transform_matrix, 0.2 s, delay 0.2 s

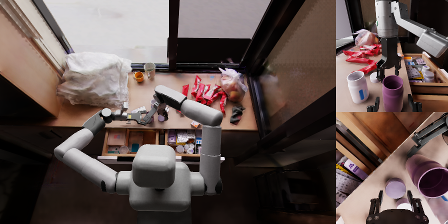R 447 15 210, 0 -1 -100, 71 71 0, 57. L 432 113 214, 8 -96 -26, -100 -9 1, 70. Camera -86 -36 1298, 46 1 -89, 2 -100 0
right matrix: -0.708 0.706 0.000 0.447 0.706 0.708 -0.005 0.015 -0.004 -0.004 -1.000 0.210; gripper: 0.057
left matrix: 0.029 -0.996 0.082 0.432 -0.258 -0.087 -0.962 0.113 0.966 0.006 -0.259 0.214; gripper: 0.070

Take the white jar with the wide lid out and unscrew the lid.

right matrix: -0.708 0.707 0.001 0.435 0.707 0.708 0.002 0.017 0.000 0.002 -1.000 0.234; gripper: 0.056
left matrix: 0.025 -0.996 0.084 0.430 -0.255 -0.088 -0.963 0.134 0.967 0.002 -0.256 0.232
